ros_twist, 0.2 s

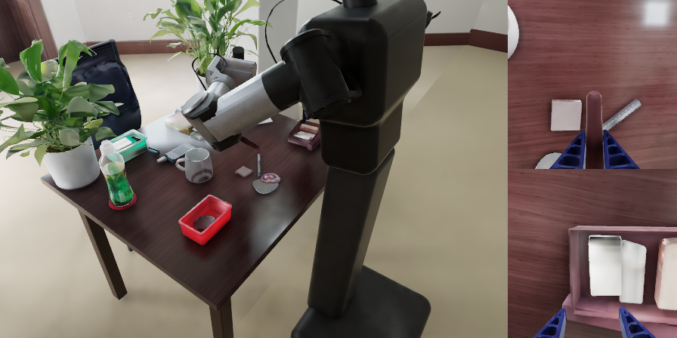R 268 -290 102, 12 19 -98, 16 -97 -17, 42. L 376 4 142, 20 -21 -96, 3 -98 22, 15. Camera -315 841 843, 47 -63 -62, -81 -59 0

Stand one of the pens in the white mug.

right_twist: {linear: {x: 0.000, y: 0.000, z: 0.000}, angular: {x: 0.00, y: 0.00, z: 0.00}}
right_gripper: {position: 0.041}
left_twist: {linear: {x: 0.170, y: 0.010, z: 0.011}, angular: {x: -0.54, y: -1.00, z: -0.22}}
left_gripper: {position: 0.000}
